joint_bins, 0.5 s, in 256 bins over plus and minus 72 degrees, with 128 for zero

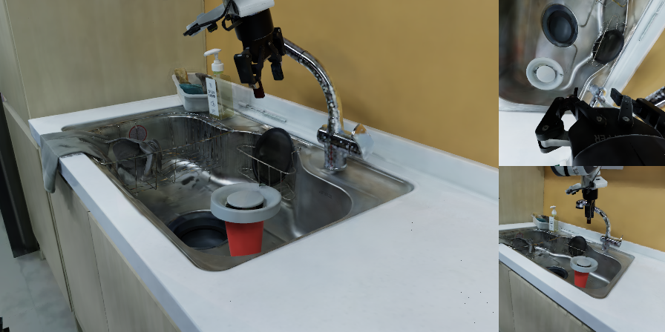R joints 32 31 -25 -86 9 132 78, 758 144 456, 31 -3 -95, 90 33 28, 76. Camera 183 -538 663, 56 73 -40, 79 -61 0

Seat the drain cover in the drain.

124 129 130 123 127 122 108 238
